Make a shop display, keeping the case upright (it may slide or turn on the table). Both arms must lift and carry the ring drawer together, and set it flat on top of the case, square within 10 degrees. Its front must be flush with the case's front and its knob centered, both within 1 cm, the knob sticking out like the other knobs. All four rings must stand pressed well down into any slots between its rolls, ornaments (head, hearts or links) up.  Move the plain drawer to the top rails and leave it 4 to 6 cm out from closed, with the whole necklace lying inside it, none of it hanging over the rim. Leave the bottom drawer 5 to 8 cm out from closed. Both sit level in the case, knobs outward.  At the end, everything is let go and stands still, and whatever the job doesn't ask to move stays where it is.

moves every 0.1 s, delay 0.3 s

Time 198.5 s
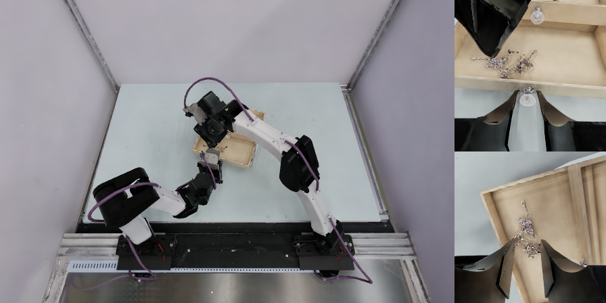C559 R480704386458587527555500584031 L488712372527517595596494474019

R501493500
R501492501
R500493501
R500493501
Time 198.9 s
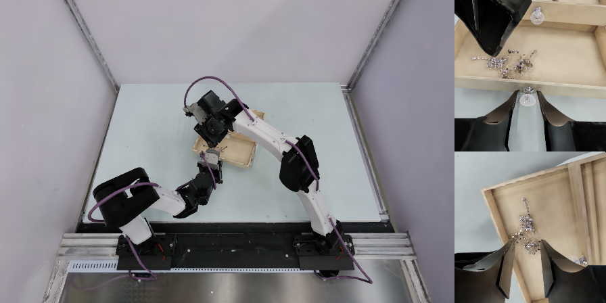C559 R481704386459587526555501584031 L488712372527517595596494474019

R500493501
R500494501
R501494501
R501495501
R501495500
R501495500
R501495501
R501496500
R501498500
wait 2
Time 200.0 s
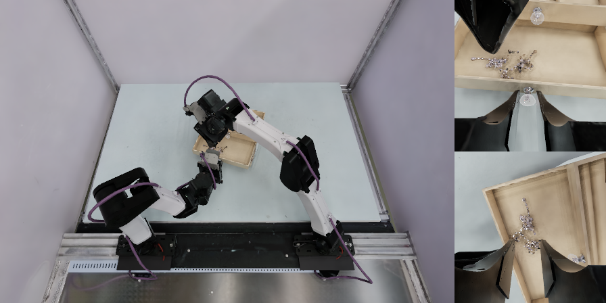C559 R481703386458587527555500584031 L488712372527517595596494474019

R501503500
R500503500
R500503500
R500503500
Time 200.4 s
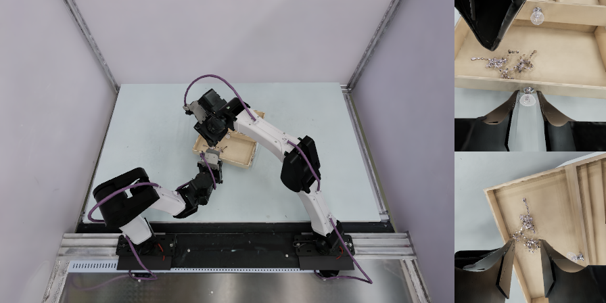C559 R481702386458586528555500584031 L488712372527517595596494474019

R501503500
R500503500
R500503500
R505494501503499503500
R509485501506498507500
R524483496506498508500
R532477495506498509500
R536480493505499508500
R536486492504499506500
R529495493502500504500
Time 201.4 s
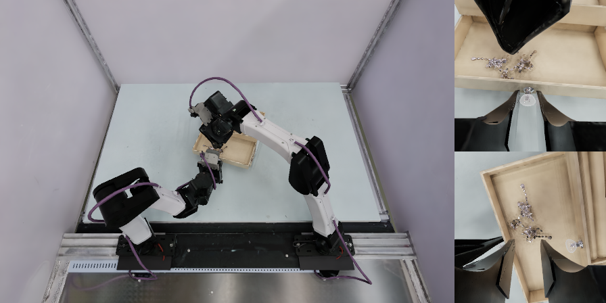C559 R485702384457586528554500584031 L488712372527517595596494474019

R523501495
R510503499
R502504501
R496504502
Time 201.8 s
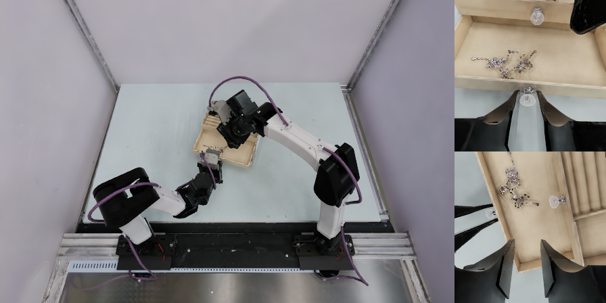C559 R500695380454583532555499583031 L488712372527517595596494474019

R495504502
R496504501
R496504501
R497504501
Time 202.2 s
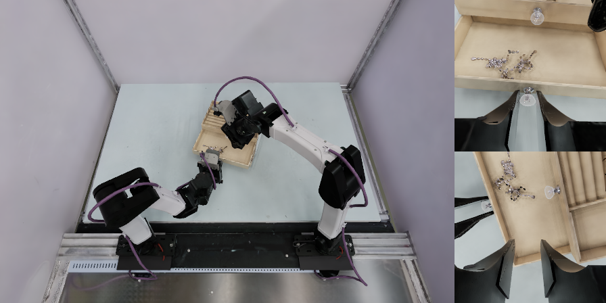C559 R503694380453582532555499583031 L488712372527517595596494474019

R498503501
R499502501
R500502501
R501503501
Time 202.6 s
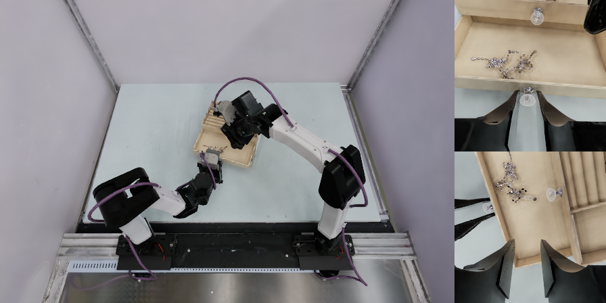C559 R502695380452582532555499584031 L488712372527517595596494474019

R501502500
R501502500
R500502500
R500502500
R500502500
R500502500
R500502500
R495505500497500497480
R490507499495499494480
R479508504495497493474
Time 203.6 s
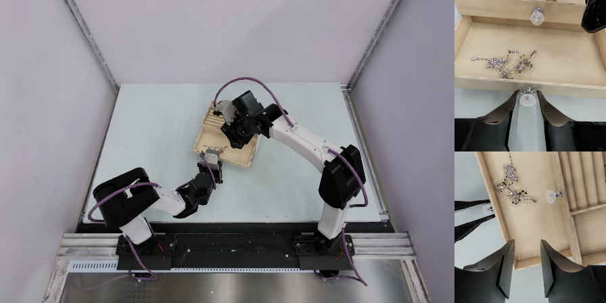C559 R502695380451581532554500584031 L488712372527517595596494474019

R472506507495496493488
R465505511498495495494
R461505515500495496500
R468513512501496497500
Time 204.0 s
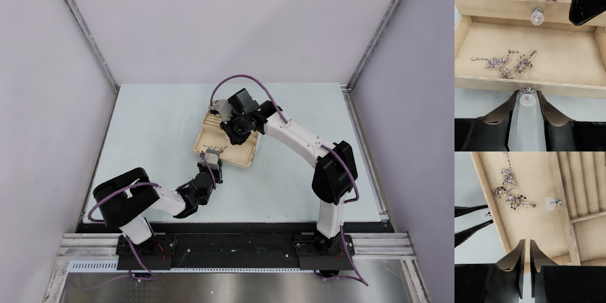C559 R499697383453583529554501584003 L488712372527517595596494474019

R475520509500497497500
R488523501499499496500
R493520500500500497500
R492511498
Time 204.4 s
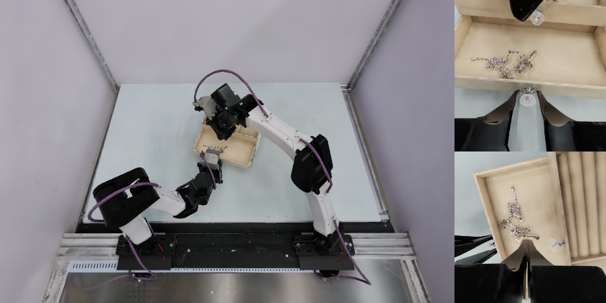C559 R487700388453584526550501587000 L488712372527517595596494474019

R491506495
R491507491
R491506490
R493505490
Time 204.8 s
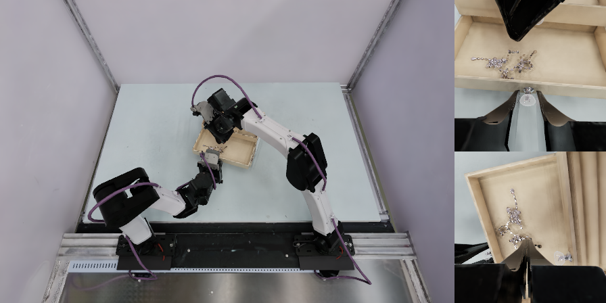C559 R486706388455586524549501587000 L488712372527517595596494474019

R493502491
R494501492502502501500
R493499492503502502500
R494497492502502502500
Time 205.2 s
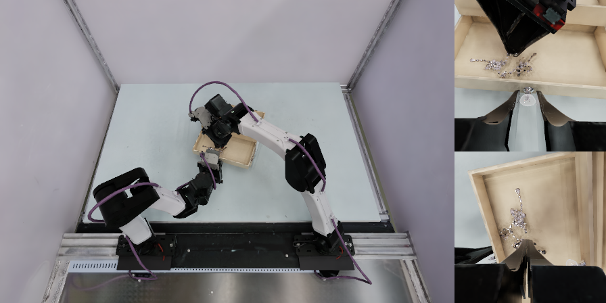C559 R485710385456587523548501588000 L488712372527517595596494474019

R495496491
R496494492
R497494492
R501496488498502498500
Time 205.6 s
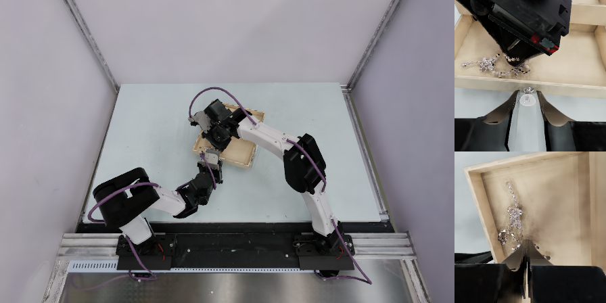C559 R484713384456587523548500588000 L488712372527517595596494474019

R505498484496501496500
R507487484496501496500
R508476484496500496500
R507461490499501499500
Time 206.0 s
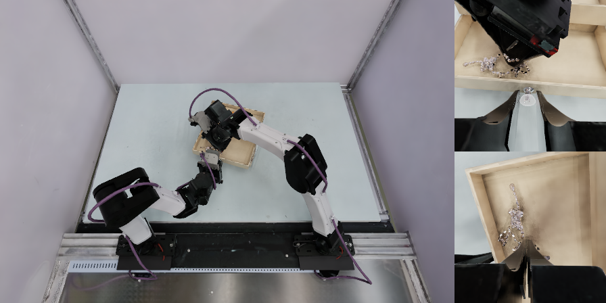C559 R484713384456586524548500588000 L488712372527517595596494474019

R504446499503501503500
R511443504507503507500
R519443503508504509500
R535454497507506509500
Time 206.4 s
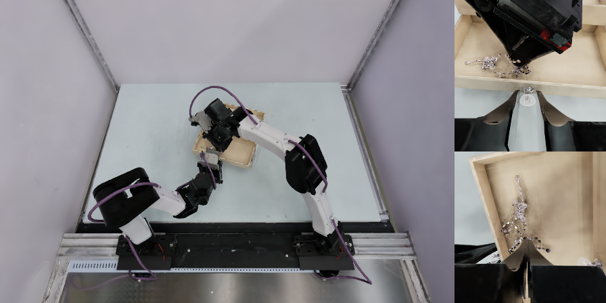C559 R486711383458588522548501588000 L488712372527517595596494474019

R544467493505506507500
R540482490503505505500
R530489490502504504500
R514491494503501504500
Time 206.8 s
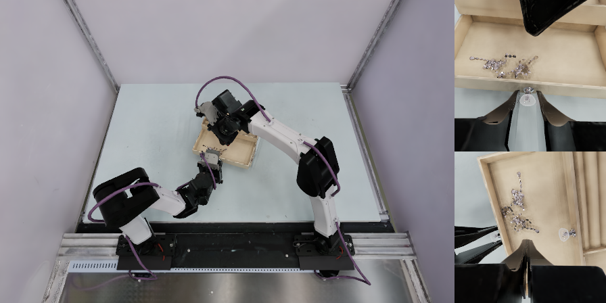C559 R492699383454584528551499586000 L488712372527517595596494474019

R504491497503500503500
R498489500503499504500
R497488501503500503500
R498489500503500503500
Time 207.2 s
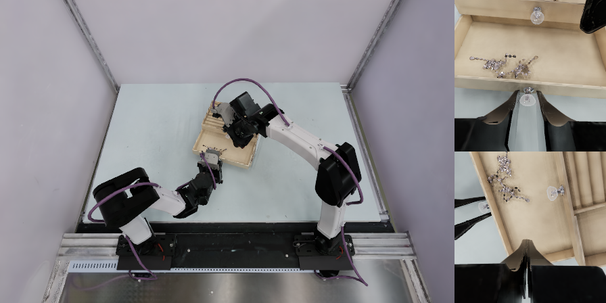C559 R503698380455584530555500583000 L488712372527517595596494474019

R499489500503500503500
R499490500502500502500
R499492500
R499496500
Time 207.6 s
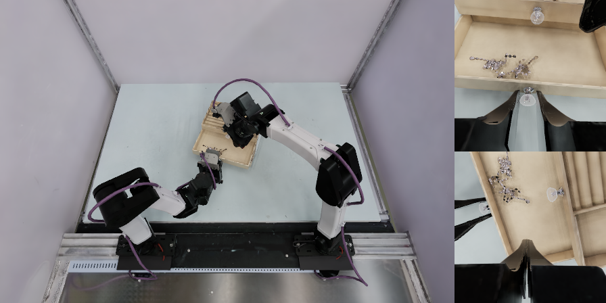C559 R502698380454583530555500584000 L488712372527517595596494474019

R499498500
hold
hold
hold
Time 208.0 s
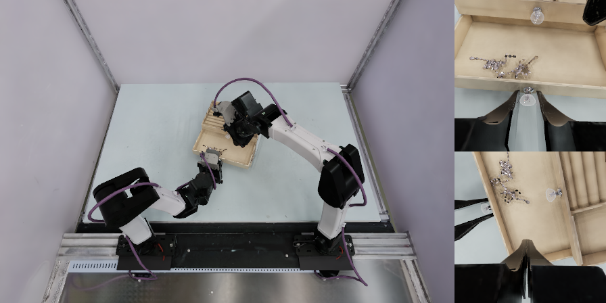C559 R502696380452582532555500584000 L488712372527517595596494474019

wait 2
R493501500498499498500
R487503499497498496500
R477507500496496494500
R472518500493495492500
R466527499493494491500
R465529500494495492500
R468529499496496493500
